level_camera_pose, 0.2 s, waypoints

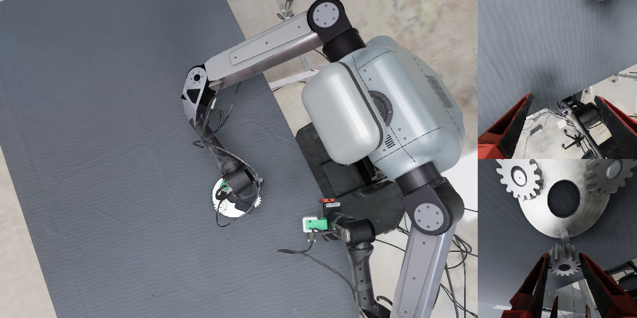R 53 1333 214, 18 98 -7, 38 -1 93, 42. L 257 1331 164, -21 93 29, -6 -31 95, 90. Camera 1406, 0 97 25, 100 -1 0
R513833303518598493538499593042 L564833291479593529494469595090

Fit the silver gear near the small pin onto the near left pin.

R512833304518598493538500593000
